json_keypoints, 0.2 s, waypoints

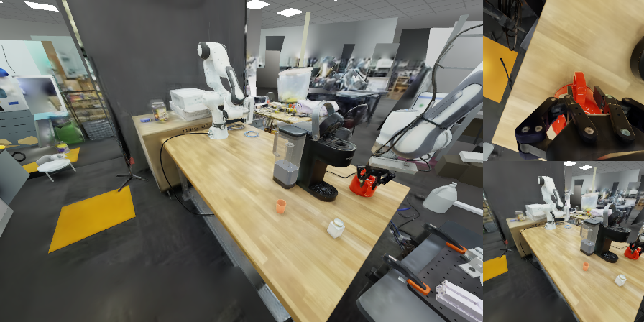R 424 -122 73, 0 2 -100, 78 62 1, 40. Camera 158 660 545, 78 -38 -50, -44 -90 0
{"arm": {"points": [423.5, -124.8, 192.8, 399.9, -141.3, 72.4, 447.1, -103.7, 73.1]}}

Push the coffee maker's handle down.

{"arm": {"points": [450.6, -135.9, 272.8, 431.9, -154.3, 152.7, 469.2, -116.8, 152.8]}}
